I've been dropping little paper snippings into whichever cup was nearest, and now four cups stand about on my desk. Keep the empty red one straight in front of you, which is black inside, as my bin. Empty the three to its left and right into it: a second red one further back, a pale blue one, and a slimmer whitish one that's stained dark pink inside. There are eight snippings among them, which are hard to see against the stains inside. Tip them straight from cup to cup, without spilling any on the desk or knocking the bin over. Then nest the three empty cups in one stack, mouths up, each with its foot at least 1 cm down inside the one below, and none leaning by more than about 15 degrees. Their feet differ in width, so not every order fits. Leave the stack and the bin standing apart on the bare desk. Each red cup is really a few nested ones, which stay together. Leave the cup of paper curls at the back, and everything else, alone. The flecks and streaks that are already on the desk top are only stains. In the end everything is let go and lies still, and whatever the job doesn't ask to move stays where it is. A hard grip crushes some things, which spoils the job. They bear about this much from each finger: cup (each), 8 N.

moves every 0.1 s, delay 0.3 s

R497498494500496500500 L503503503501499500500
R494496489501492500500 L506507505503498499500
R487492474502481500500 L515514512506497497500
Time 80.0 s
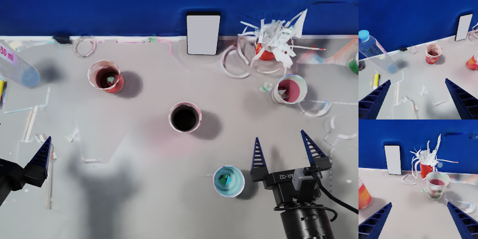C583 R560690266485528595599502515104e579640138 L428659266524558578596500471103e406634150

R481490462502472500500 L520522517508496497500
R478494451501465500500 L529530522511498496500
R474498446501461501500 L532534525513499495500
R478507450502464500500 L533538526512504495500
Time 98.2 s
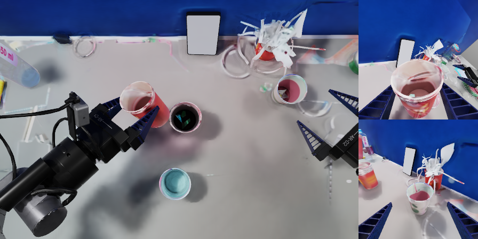C583 R579689282434521572573500568103e619623185 L486671283568520570568448448073e396631187

L518493493489499489500
L526493489484498484500
L535497485479498479500
L538501484476497477500e529526488
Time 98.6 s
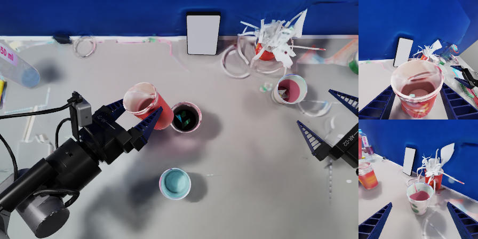C583 R579689282434521572573500568103e619623185 L488670282569521569566442452073e399634186

L539507484475498478500
L538510484474498478500
L530512488473497478500e531519489
L522510492473495479500e528516489
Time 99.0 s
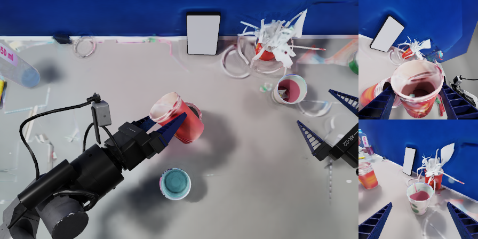C583 R579689282434521572573500568103e619623185 L501669277573521565548416473073e407642182

L507509501473493480500
L498508506473493479500
L492508509473493479500
L490507510473493480500
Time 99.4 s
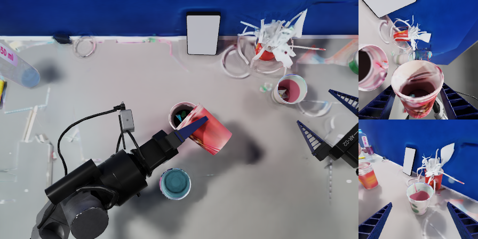C583 R579689282434521572573500568103e619623185 L514673272577520561517402511073e419650179

L490503510476493482500e509504496
L491502508479494484500e509504496
L493502505485495489500
L494502504491497494500
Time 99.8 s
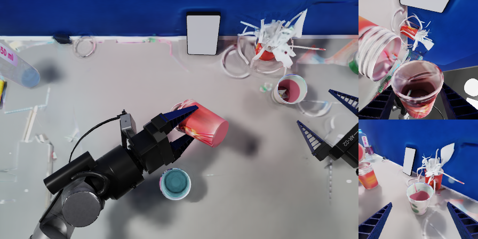C583 R579689282434521572573500568103e619623185 L512675275577520560482417552073e421652179

L497501502496499497500
L498501501
hold
hold
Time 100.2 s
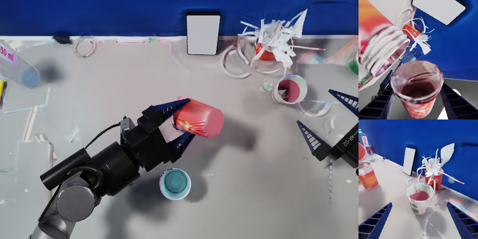C583 R579689282434521572573500568103e619623185 L510676276577520560467431565073e423652178

hold
hold
L500500499503500503500
L502499498506501505500
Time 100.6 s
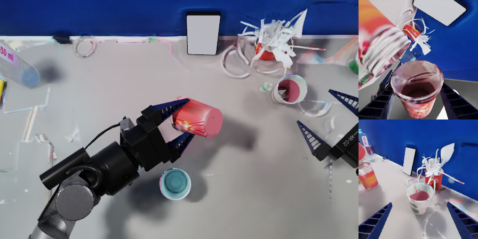C583 R579689282434521572573500568103e619623185 L510676276577520560467432565073e423652178

L505496494515504511500
L507495491522506517500
L504494485527507521500
L501493480531509523500
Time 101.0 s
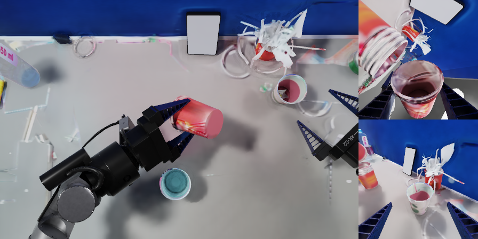C583 R579689282434521572573500568103e619623185 L510675276577521561473425560073e422652178

L496495475531509524500
L493496473531509524500
L491498470532509524500
L490499470532509524500e478483482
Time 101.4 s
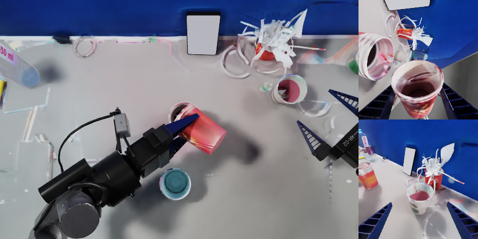C583 R579689282434521572573500568103e619623185 L511673270577521561506403525073e418650175

L490501468531509524500e480482482
L490501469531508524500
L490503469531508525500
L491503469531509524500
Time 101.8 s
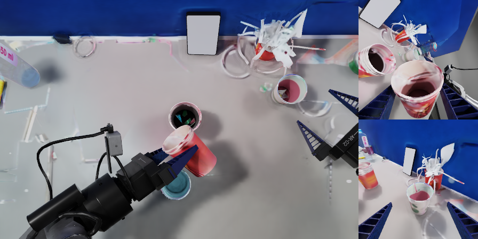C583 R579689282434521572573500568103e619623185 L507672259577520560542413475073e409643169

L492503473528508521500e484481491
L493504476524507518500
L495503483516504512500
L497503488509503507500
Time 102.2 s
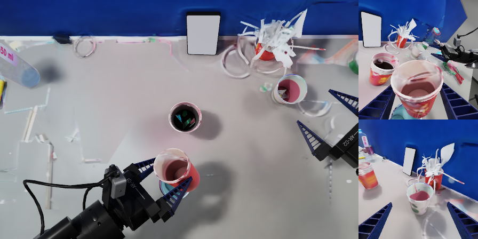C583 R579689282434521572573500568103e619623185 L503674247577520561562454436073e401636164

L499501494504501503500
L500500497e501500496
hold
hold
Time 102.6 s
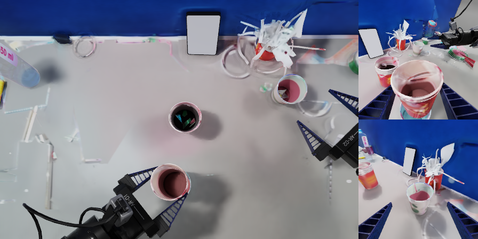C583 R579689282434521572573500568103e619623185 L501675241577520560564479426073e399632161

hold
hold
L500502500
L500504500
